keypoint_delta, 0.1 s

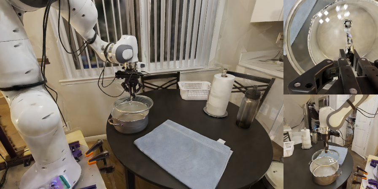R -68 382 786, 0 100 0, -98 0 21, 15. Camera 610, -1 43 90, 100 3 0

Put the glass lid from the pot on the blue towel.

R512500495486500503515500497
